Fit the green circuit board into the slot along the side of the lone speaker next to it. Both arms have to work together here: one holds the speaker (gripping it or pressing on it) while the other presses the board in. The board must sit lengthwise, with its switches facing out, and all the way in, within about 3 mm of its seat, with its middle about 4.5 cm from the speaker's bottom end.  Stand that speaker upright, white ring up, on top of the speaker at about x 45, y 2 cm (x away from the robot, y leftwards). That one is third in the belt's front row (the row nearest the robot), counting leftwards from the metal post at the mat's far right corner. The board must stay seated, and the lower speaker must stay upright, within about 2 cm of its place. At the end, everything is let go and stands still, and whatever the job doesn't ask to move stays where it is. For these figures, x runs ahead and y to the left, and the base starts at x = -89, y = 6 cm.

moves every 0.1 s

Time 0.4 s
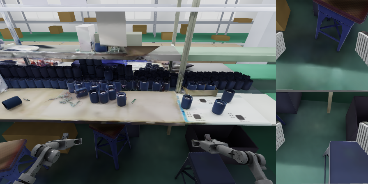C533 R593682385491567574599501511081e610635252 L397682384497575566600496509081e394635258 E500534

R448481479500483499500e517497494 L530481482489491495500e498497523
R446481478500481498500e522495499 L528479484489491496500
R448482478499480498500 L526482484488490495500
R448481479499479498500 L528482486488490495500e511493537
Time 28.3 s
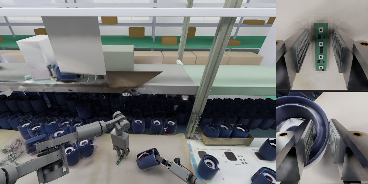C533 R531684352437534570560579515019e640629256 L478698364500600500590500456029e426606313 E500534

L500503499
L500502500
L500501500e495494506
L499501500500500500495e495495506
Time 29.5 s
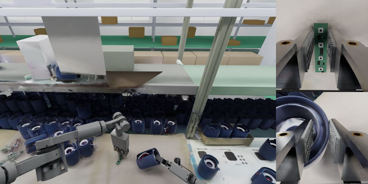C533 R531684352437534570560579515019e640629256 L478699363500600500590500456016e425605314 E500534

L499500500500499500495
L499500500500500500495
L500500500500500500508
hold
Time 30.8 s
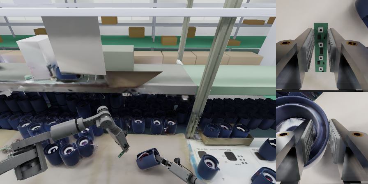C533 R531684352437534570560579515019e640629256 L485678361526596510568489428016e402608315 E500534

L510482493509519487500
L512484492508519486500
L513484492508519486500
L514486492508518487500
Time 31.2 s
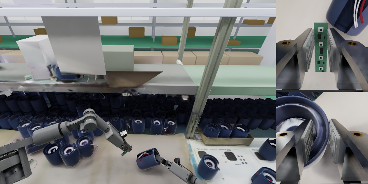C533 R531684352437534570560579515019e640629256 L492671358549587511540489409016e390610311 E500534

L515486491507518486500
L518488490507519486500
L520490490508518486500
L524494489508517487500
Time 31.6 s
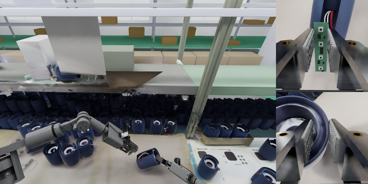C533 R531684352437534570560579515019e640629256 L501665353568573504510496401016e385612308 E500534

L527498488507517488500
L522504492504510493500
L517508496501503497500e515508495
L508506497e510506495
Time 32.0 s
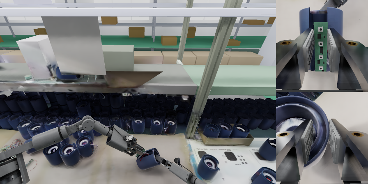C533 R531684352437534570560579515019e640629256 L509667350575566497496500400016e389614307 E500534

L503501499
hold
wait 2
L500504503497503499500
L501509505494505499500
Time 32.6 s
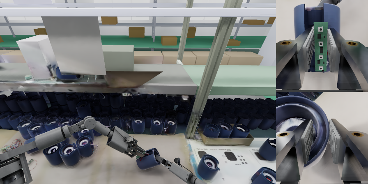C533 R531684352437534570560579515019e640629256 L509670350575565493493497400016e392614308 E500534

L503508507494504499500
L503509506495504499500
L503509504497502500500
L505506502
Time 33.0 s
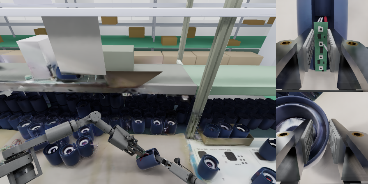C533 R531684352437535570560579515019e640629256 L510674353575564486489491401016e398612311 E500534

L504504500
L502504500
L502502499500500500514
L501500499500500500509
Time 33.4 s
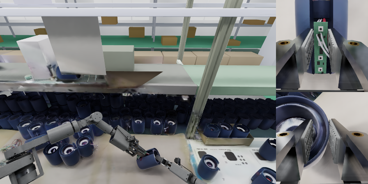C533 R531685353437535570559579514019e640629256 L511674352575564485489491401020e399612311 E500534

L500500499500500500506
hold
hold
hold
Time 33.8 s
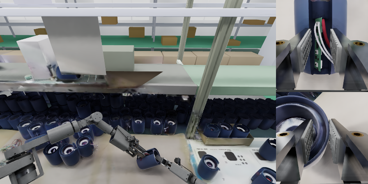C533 R531685353437535570559579514019e640629256 L511674352576564485489491401023e399612311 E500534

L497497501
L495493501
L493499501501500507495
L492505501502501514495
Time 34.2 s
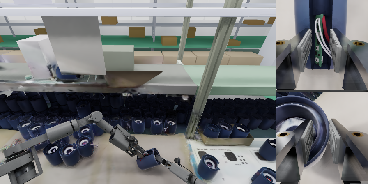C533 R531684352437535570560578515019e640629256 L509674352571569486489490401021e399610313 E500534

L493505501503502515495
L494505501503502515495
L497503500501502508495
L500499501500501502495
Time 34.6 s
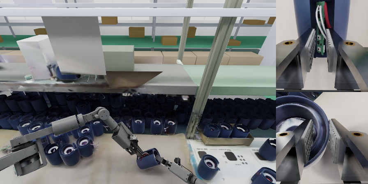C533 R531684353437535570560579515019e640629256 L507675353558580486488491401013e402605317 E500534

L500499500500500500495
L500500500500500500495
L500500500500500500495
L500500500500500500496
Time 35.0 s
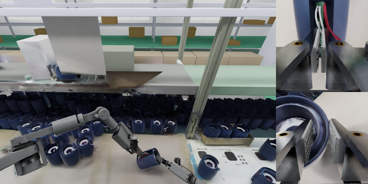C533 R531684353437535570560579515019e640629256 L507675353558580486488491401001e403605317 E500534

hold
hold
hold
L501502500500499500500
L503504501499498500500
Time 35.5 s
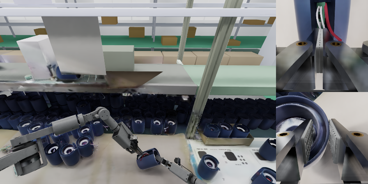C533 R531685353437535570560579515019e640629256 L507676353558580486489491401000e403605317 E500534

L503505500
L503504500
L502503498
L502503497
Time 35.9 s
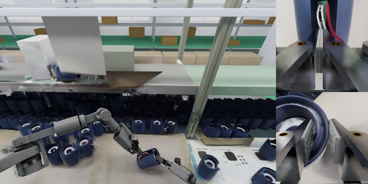C533 R531685353437535570560579514019e640629256 L508677353558580487490491401000e404605317 E500534

L502504497
L502503496
L502503497
L503504498
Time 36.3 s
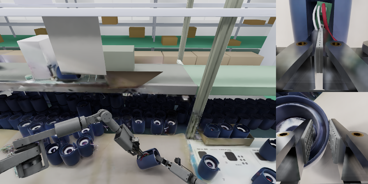C533 R532685353437535570560579515019e640629256 L510678352558580486490490401000e405606317 E500534

L502503499
L502503499
L501502500
L500500501
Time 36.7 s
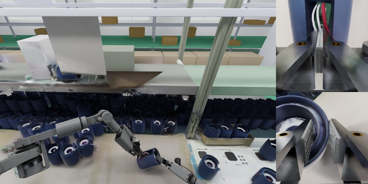C533 R532685353438535570559579514019e640629256 L510679352559580486490490401000e405606317 E500534

L495493502e493494505
L491487502
L486483504500500500540
L485480505500500500540
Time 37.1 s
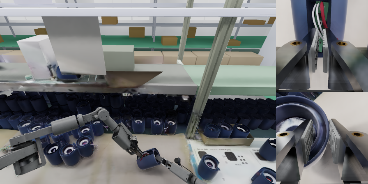C533 R532685353437535570560579515019e640629256 L506674352558580486490490401015e401604318 E500534

L487483504500500500540
L490487503500500500536
L495493502500500500522
L499498501500500500513
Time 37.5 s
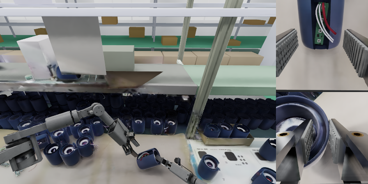C533 R532685353437535570560579515019e640629256 L503670353558580486490490401057e397602319 E500534

hold
hold
hold
L501505500501501500460
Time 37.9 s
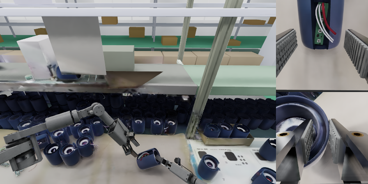C533 R532685353437535570560579515019e640629256 L503670353558580486489490401053e398602319 E500534

L501509500502502500460
L502511499502503500460
L503511499503504500471
L502511499503503501491
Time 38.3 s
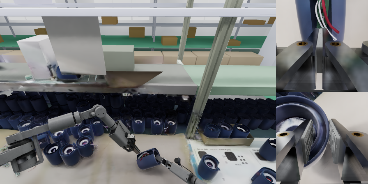C533 R532685353437535570560579515019e640629256 L504673353558581486485494401000e399603319 E500534

L501511499502503501500
L501510499502503500500
L502509499501502500500
L503507499
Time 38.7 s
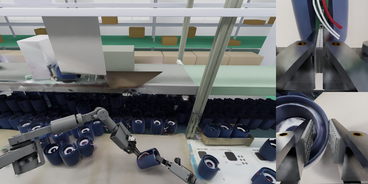C533 R532685353437535570560579515019e640629256 L504678353556581486481497402000e401604318 E500534

L504506499
L504505499
L503505499
L503504499
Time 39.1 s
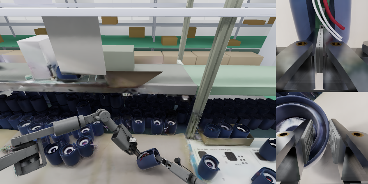C533 R532685353437535570560579515019e640629256 L506680353556581486481496402000e403605318 E500534

L502504499
L501502498499498500500
L500501498497496501500
L500501498496494501500
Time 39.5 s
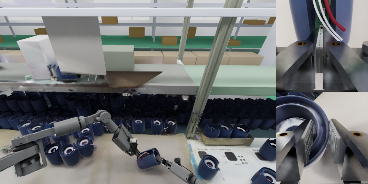C533 R532685353437535570560579515019e640629256 L506681353556581486486494401000e403605317 E500534

L500500499496493501500
L499500498496495501500
L500500499496496501500
L500500500498497500500
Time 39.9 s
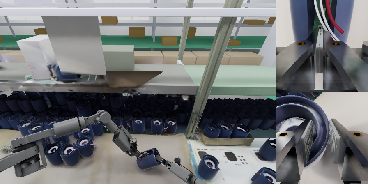C533 R532685353437535570560579515019e640629256 L506681352556581486493488401000e403605317 E500534

hold
L497497501
L495494501
L496488502
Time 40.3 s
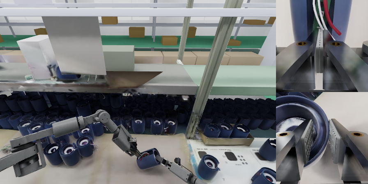C533 R532685353437535570560579515019e640629256 L506679352557581486493488401000e402605317 E500534

L497482503501501500500
L498479503502502500540
L498478504502502500540
L498481504501502500540
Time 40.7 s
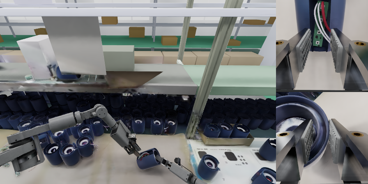C533 R532685353437535570560579515019e640629256 L504671353556582486491489401031e400602319 E500534

L499485503501501499536
L500493502501500499522
L499499501500500500513
hold
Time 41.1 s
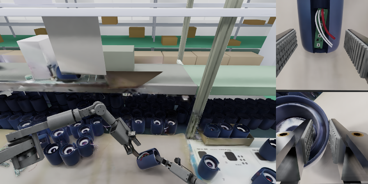C533 R532685353437535570560579515019e640629255 L504668353557581486490490401058e398601320 E500534

hold
hold
R501486504500499499490 L485486501
R501473507500499497490 L470472502
R496461513500498491490 L457475501
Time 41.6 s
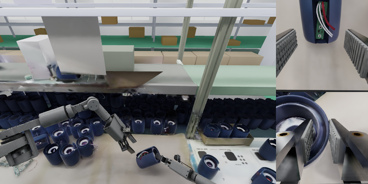C533 R530679353437540567565574517019e634631250 L496661353557581486489491401058e391599321 E500534

R491455520500497485490 L451482497
R490455524501497484490 L454492495
R485459523502496483490 L462497494
R482462524503495482490 L471500494e479506487
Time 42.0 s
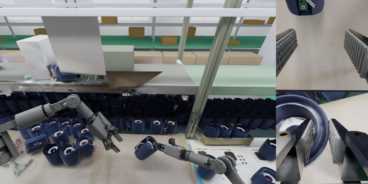C533 R526664361446555563581554523019e610638250 L478657351557581487490490401058e376598317 E500534

R479465523503495482490e473498559 L479501496e486506489
R478469522503495482490e480492566 L490501497
R479471523504494481490 L497501499
R477474523504494482490
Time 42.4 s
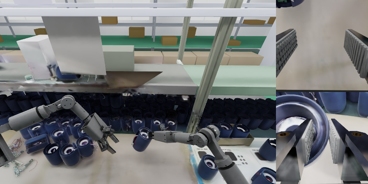C533 R519653371459567562591527531019e598634275 L475658350557581487490490401058e373599314 E500534

R476476524504494482490e478474564
R476480525504494482490e483469565
R478482527505494483490
R483487526504496487490
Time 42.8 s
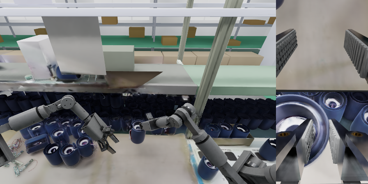C533 R511647380471573562592503539019e589624296 L475658350557581487490490401058e373599314 E500534

R487493522502497490490e489474533
R494497512501498495490e499484522
R499497506
hold
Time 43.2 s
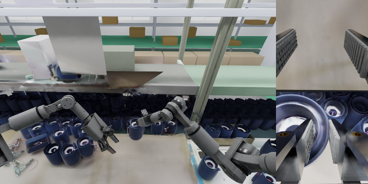C533 R507645385475574563591495542018e586618304 L475658350557581487490490401058e373599314 E500534

hold
hold
R502500512500502500490
R504499523500503500490
R505499533500506500490
